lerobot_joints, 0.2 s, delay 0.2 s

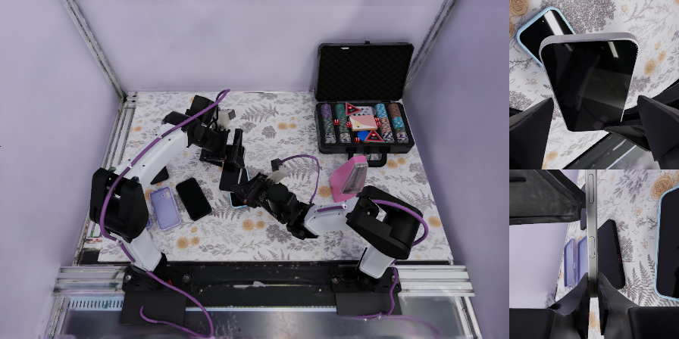R joints 58 96 34 49 16 63, 248 74 129, 72 66 -22, 21 -50 -84, 8. L joints -23 99 83 -49 24 -12, 318 93 158, 20 -52 -83, -33 -83 45, 86. Camera -171 6 965, 50 1 -87, 1 -100 -1
{"right_j1.pos": 58.1, "right_j2.pos": 96.1, "right_j3.pos": 34.2, "right_j4.pos": 48.9, "right_j5.pos": 15.7, "right_j6.pos": 62.9, "right_grip.pos": 9, "left_j1.pos": -22.8, "left_j2.pos": 98.7, "left_j3.pos": 82.8, "left_j4.pos": -49.5, "left_j5.pos": 23.6, "left_j6.pos": -12.2, "left_grip.pos": 98}

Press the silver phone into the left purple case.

{"right_j1.pos": 58.1, "right_j2.pos": 96.1, "right_j3.pos": 34.2, "right_j4.pos": 48.9, "right_j5.pos": 15.7, "right_j6.pos": 62.9, "right_grip.pos": 0, "left_j1.pos": -23.4, "left_j2.pos": 99.1, "left_j3.pos": 81.6, "left_j4.pos": -48.7, "left_j5.pos": 22.1, "left_j6.pos": -13.0, "left_grip.pos": 97}
